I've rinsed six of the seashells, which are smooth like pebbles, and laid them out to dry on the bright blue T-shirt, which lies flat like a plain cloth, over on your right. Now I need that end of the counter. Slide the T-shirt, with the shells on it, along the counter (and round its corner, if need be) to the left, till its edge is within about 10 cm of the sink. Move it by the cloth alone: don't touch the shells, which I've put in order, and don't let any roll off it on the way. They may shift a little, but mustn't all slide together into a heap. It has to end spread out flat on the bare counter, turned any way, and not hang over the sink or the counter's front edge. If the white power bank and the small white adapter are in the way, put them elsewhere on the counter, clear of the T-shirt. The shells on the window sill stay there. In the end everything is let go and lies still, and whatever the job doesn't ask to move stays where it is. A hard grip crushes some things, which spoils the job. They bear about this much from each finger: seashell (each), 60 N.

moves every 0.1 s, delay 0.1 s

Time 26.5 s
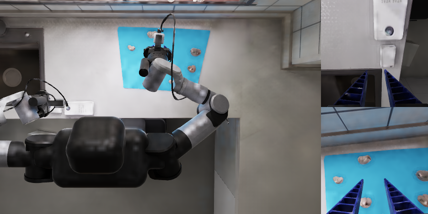C595 R502818297503583556600501492045e555763227 L367834226500600500502500400036e329720197

R507494498e508495493
hold
hold
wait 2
L500501501e500502500
L502502504501497500500e499505501
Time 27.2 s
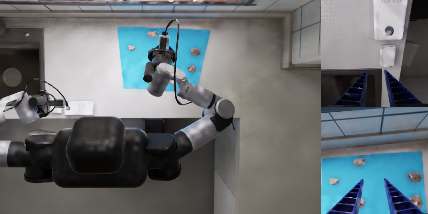C595 R507814296505579561600500492045e560759223 L367834226500600500502500400036e329720197

L503504509501493499500e499509502
L505506515502490499500e499514504
L506508520503488499500e499519506
L509509523503486498500e499523508
L511510527504483498500e501526510
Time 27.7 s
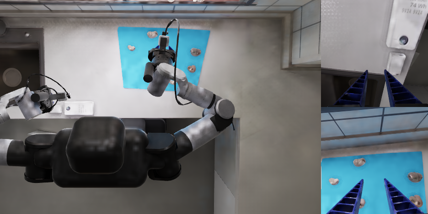C595 R507814296505579561600500492045e560759223 L370837233502600504518503402036e329728200

L515511530504481497500e503529513
L519511531503480496500e505531516
L522510534503479496500e508532520
L526510535502479496500e512532524
L530509535502479496500e516532527
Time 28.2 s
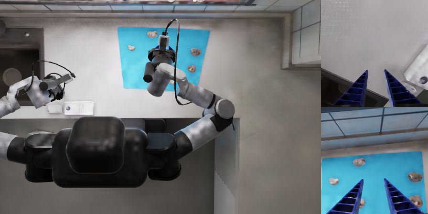C595 R508814296505579561600500492045e560759223 L379841247505599510550506414036e331742206

L535508535502478496500e519531529
L538506534501478496500e524529531
L541504532500478496500e528526533
L544501531500479496500e531523533
L546499528500481497500e534519533
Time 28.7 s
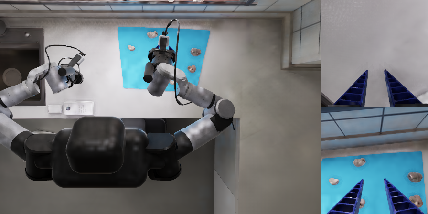C595 R508814296505579561600500492045e560759223 L401845266508599515584501445036e344758223

L547497525500481498500e537515532
L547495521500482498500e539512531
L547494517500483499500e540508528
L545493514500484500500e542505526
L543491511500486500500e541502523
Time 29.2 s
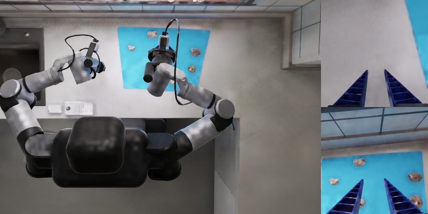C595 R508814296505579561600500492045e560759223 L424843275507598517597498475036e363765237

L539490509500487501500e539500519
L536490506501488501500e537498516
L532491503502489501500e533497513
L527491501501490502500e530497510
L523492501501492502500e527497508
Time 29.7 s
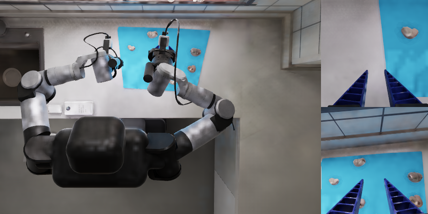C595 R508814296505579561600500492045e560759223 L446838278501598519600499501036e384765246

L518494501501494501500e520497505
L512496500501496501500e514497503
L507498500e508498502
L502499500e503499501
hold
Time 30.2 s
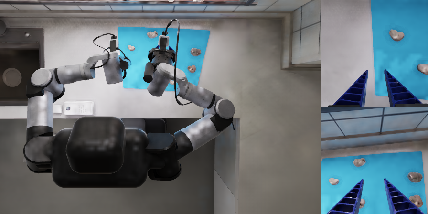C595 R508814296505579561600500492045e560759223 L453835278498598520600500509036e393764248

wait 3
L499510502
L499520504
L498524504
L499521503
L499517503500499500500
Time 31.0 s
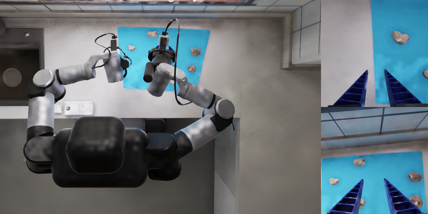C595 R508814296505579561600500492045e560759223 L453842280498598521600500509036e393766247

L499512502
L499510501
L500509501e501498501
L500509501e502498502
L499506503
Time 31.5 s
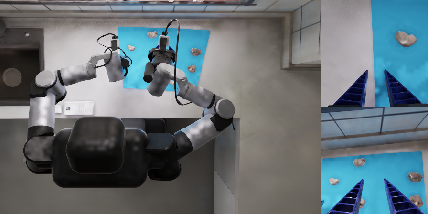C595 R508814296505579561600500492045e560759223 L453848281498598520600500510036e394767247

L499505502
L500505501
L500506500
L500506500
L501504500500500500463
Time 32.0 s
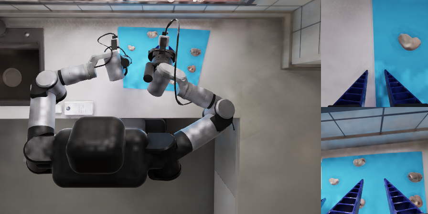C595 R508814296505579561600500492045e560759223 L452850282498598521599500510036e394768246

L501502500500500500463
L497502500500499501478
L500502500500500500491
L500501500500500500492
L500501500500500500492
